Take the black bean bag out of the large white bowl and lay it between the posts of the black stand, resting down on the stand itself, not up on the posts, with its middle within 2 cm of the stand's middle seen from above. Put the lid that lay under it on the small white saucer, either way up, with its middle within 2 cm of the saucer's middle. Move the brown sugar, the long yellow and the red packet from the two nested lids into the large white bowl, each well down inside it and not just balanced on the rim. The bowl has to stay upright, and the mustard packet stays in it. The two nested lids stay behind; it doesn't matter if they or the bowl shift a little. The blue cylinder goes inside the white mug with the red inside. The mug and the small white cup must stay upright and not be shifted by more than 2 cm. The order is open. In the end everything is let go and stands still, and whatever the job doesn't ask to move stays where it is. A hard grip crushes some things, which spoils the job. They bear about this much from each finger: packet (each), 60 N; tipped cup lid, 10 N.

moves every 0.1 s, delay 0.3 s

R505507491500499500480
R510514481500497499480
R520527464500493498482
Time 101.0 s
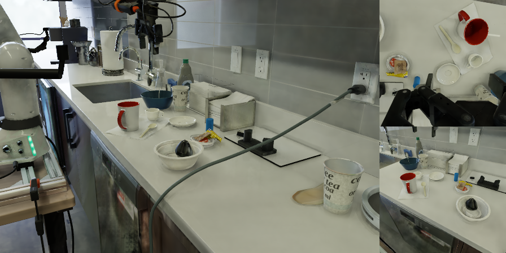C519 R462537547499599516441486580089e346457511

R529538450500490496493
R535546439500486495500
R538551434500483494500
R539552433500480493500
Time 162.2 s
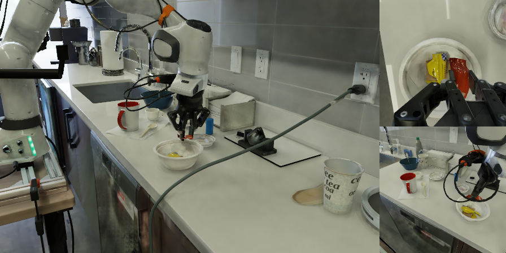C519 R494596488490598519591501541027e408477530

R500503498500497499490
R500502498
R500502498
R500502498
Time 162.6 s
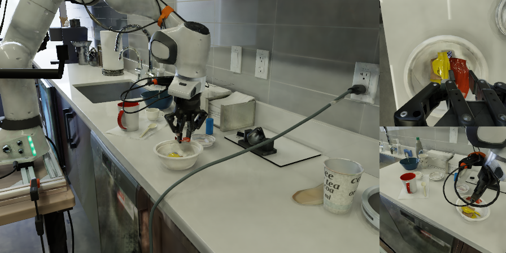C519 R493597488490598519591501542027e408477530

R500502498
R500502498
R501501498
hold
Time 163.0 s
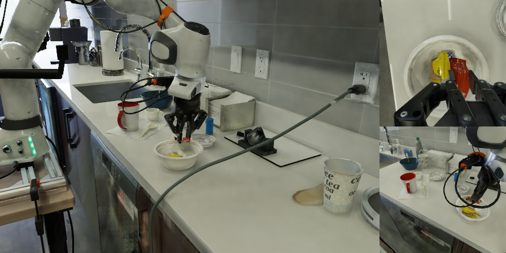C519 R493597488489598520590501544027e408477529

hold
hold
hold
hold
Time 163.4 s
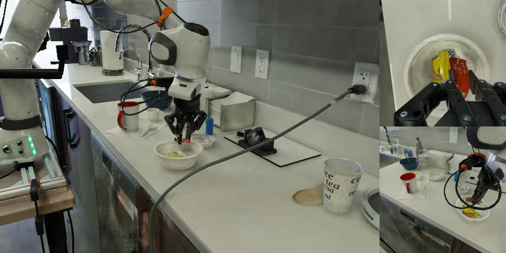C519 R493598487490598519590501544027e408477529

hold
R500511501
R500522502
R500527501
R501529500
R503522500
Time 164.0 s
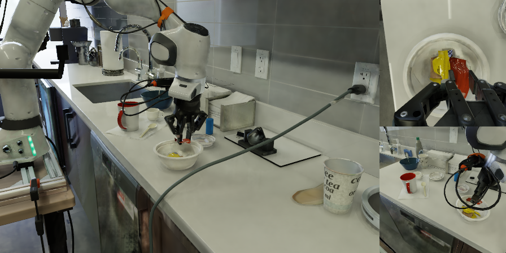C519 R493599488490598519590501544027e408478529

R504514499
R505507500501501499514
R506504500501501498511
R506503500501501498511
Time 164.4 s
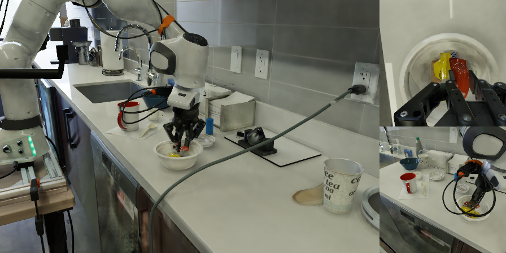C519 R492605488489598518590502544027e410479529

R505503501
R503503500
R502503499
R502502499
